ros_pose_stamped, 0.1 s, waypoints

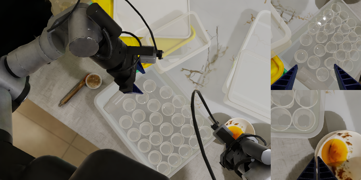R 332 -254 72, 23 25 -94, 93 -33 14, 5. L 370 69 168, 3 -60 -80, -91 -34 22, 69. Camera 147 -19 1065, 21 10 -97, 44 -90 0
right_pose: {position: {x: 0.3317, y: -0.2543, z: 0.0719}, orientation: {x: -0.798, y: -0.578, z: -0.168, w: 0.034}}
right_gripper: {position: 0.0047}
left_pose: {position: {x: 0.3705, y: 0.0689, z: 0.1682}, orientation: {x: 0.797, y: -0.514, z: 0.182, w: 0.258}}
left_gripper: {position: 0.0690}

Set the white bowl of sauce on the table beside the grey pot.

right_pose: {position: {x: 0.3318, y: -0.2564, z: 0.0521}, orientation: {x: -0.798, y: -0.578, z: -0.168, w: 0.034}}
right_gripper: {position: 0.0000}
left_pose: {position: {x: 0.3707, y: 0.0687, z: 0.1685}, orientation: {x: 0.797, y: -0.513, z: 0.182, w: 0.260}}
left_gripper: {position: 0.0696}
